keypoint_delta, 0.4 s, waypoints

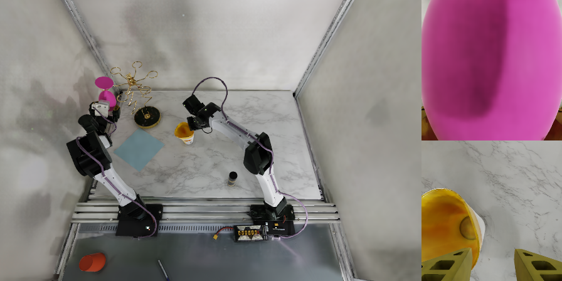R -62 800 554, -21 88 43, 94 5 35, 33. L -512 764 648, 1 2 100, 95 30 -2, 73. Camera 948, 1 87 50, 100 -1 0

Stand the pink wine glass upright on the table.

R498502499497502497506502500 L515500520473486498552511501
